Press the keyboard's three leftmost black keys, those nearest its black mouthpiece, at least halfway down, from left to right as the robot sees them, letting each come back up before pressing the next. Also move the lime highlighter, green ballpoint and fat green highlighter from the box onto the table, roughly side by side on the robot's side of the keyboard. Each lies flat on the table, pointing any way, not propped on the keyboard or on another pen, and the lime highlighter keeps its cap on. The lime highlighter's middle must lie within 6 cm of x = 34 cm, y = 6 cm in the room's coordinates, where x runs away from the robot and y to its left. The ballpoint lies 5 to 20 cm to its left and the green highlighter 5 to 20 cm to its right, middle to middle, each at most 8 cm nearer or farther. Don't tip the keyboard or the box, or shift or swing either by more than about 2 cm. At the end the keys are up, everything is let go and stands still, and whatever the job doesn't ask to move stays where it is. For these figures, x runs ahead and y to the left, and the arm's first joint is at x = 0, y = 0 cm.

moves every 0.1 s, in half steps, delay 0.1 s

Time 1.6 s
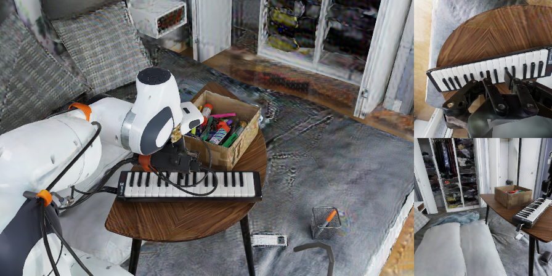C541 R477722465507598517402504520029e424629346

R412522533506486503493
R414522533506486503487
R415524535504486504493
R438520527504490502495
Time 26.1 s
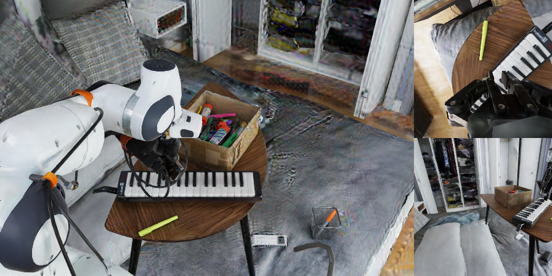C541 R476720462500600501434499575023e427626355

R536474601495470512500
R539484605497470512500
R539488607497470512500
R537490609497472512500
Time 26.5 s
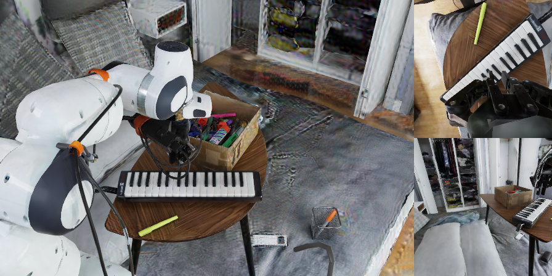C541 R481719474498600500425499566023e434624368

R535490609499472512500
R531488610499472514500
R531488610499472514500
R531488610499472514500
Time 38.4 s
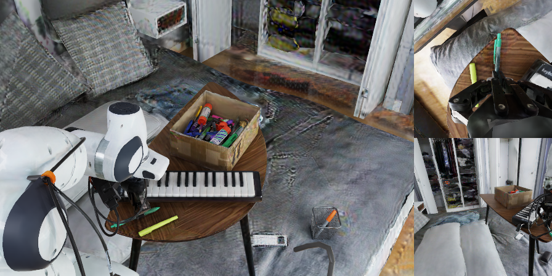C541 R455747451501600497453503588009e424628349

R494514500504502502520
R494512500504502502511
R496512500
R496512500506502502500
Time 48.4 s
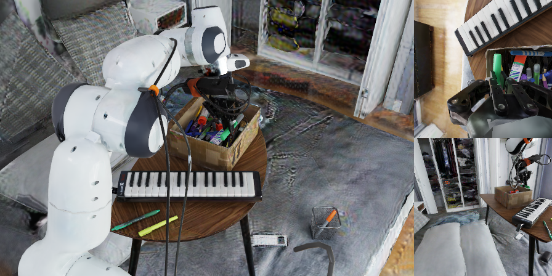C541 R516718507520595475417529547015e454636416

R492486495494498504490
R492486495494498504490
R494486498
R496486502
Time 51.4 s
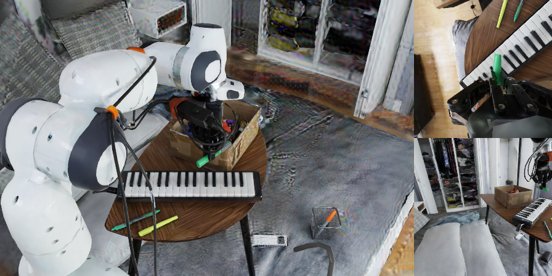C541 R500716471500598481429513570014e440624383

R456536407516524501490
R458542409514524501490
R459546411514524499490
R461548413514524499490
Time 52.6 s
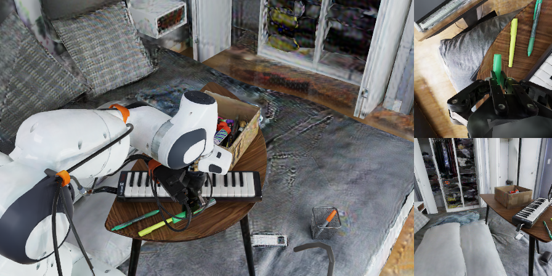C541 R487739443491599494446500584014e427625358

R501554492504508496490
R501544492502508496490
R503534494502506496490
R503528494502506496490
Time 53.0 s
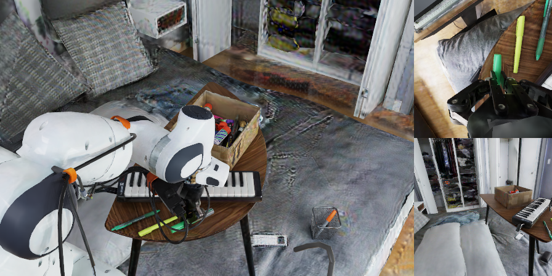C541 R486746442491599494447500585014e428625359

R506520496502506496490
R506514496504506496490
R506510498504506496522
R506510498504506496522
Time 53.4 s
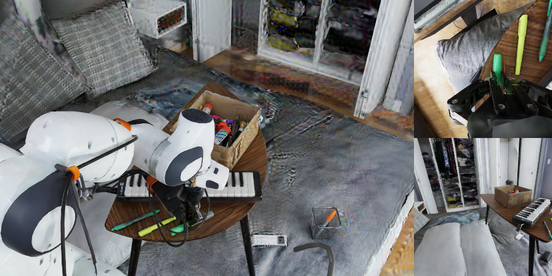C541 R486747442491599494447500585014e429625360

R504510496502506496522
R504510496502506496513
R504508496502504496500
R502504498
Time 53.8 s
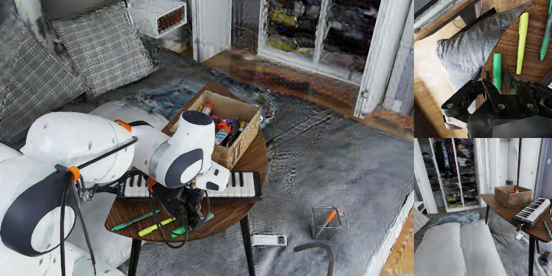C541 R487748441491600495448499586036e429625360

hold
hold
R498496500
R498496500
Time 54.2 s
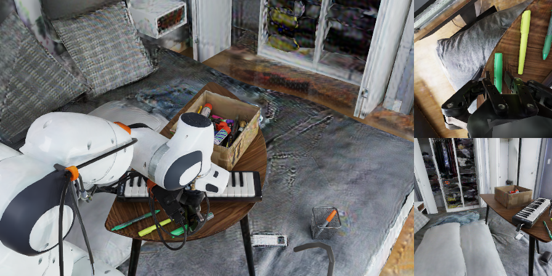C541 R487749441492600495449500586036e428625360

hold
hold
R496458502
R495420506
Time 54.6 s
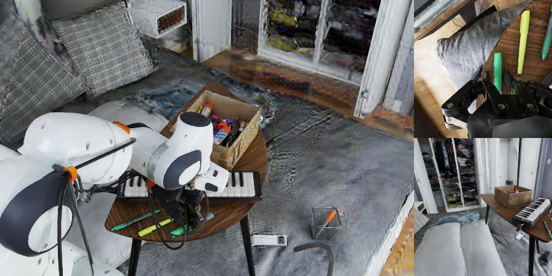C541 R487748442493600496449500586036e427625359

R487386515
R484364525
R479360532
R477362534
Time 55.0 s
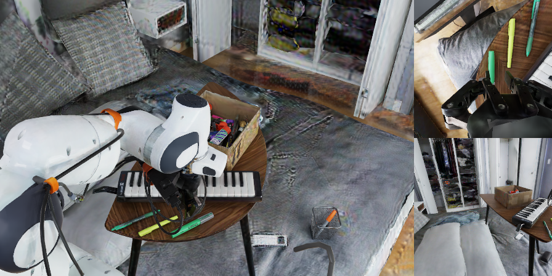C541 R485731444494600497449499586036e423627354

R482404526
R487444517
R491478509494500504500
R492496505494500504500
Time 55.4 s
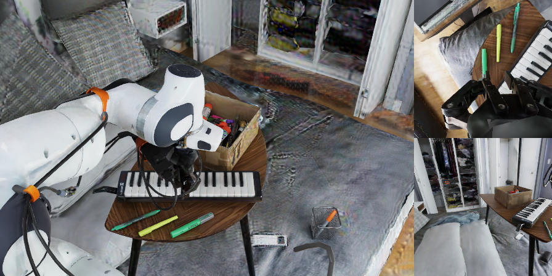C541 R483720447495600498449499586036e421628351

R497500506494500504500
R500500506
R502500506
R504500504
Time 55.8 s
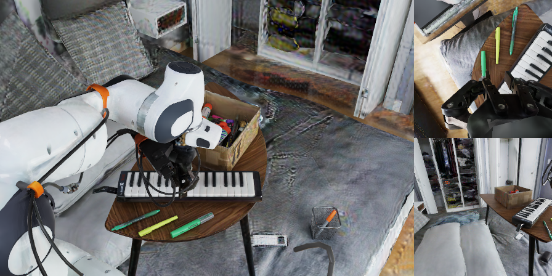C541 R482720448493600495449501586036e422628352

hold
hold
hold
R500498496
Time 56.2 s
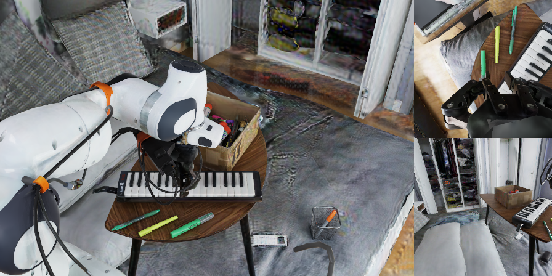C541 R483720448492600495449501586036e423627353

R498498496
hold
hold
hold
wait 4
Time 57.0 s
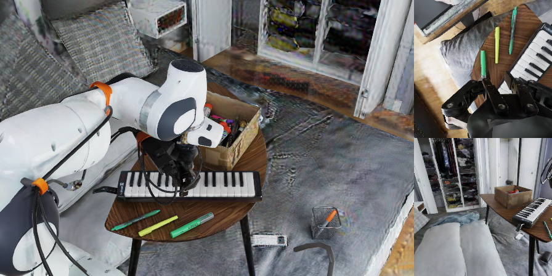C541 R483719448492600495449500586036e423627353

R500504498
R500504498
R500504498
R502504498
hold
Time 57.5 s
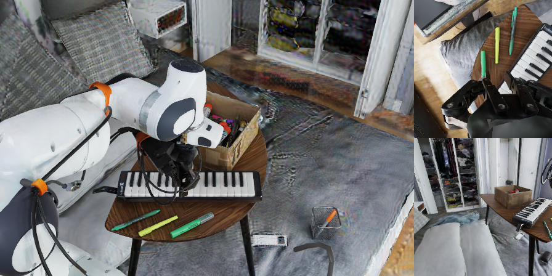C541 R483719448492600495449500586036e423627353

hold
hold
hold
hold
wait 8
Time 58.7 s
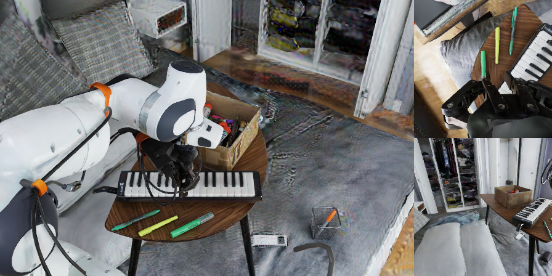C541 R483719448492600495449500586036e423627352

hold
hold
hold
hold
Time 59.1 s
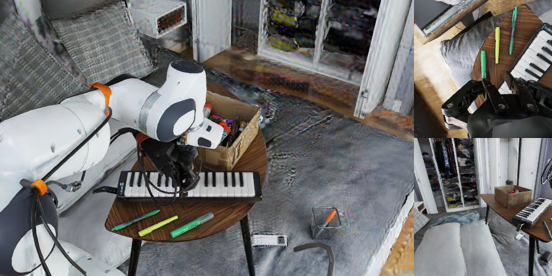C541 R483719448493600495449500586036e423627352

done
